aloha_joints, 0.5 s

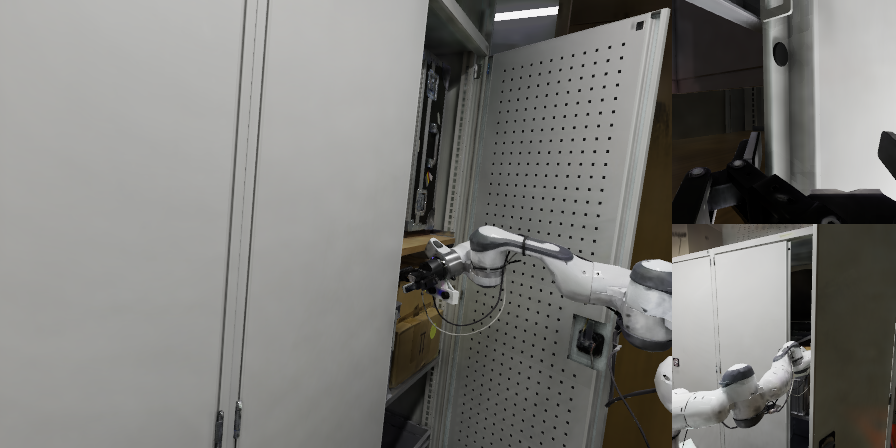R joints 120 -76 -93 -86 -9 125 -77, 741 103 373, 19 92 -33, -98 20 1, 88. Camera -147 963 652, 81 -58 -9, -57 -81 9
[2.096, -1.332, -1.619, -1.498, -0.153, 2.177, -1.348, 1.00]

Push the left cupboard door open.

[1.881, -1.309, -1.575, -1.765, -0.164, 2.243, -1.330, 1.00]
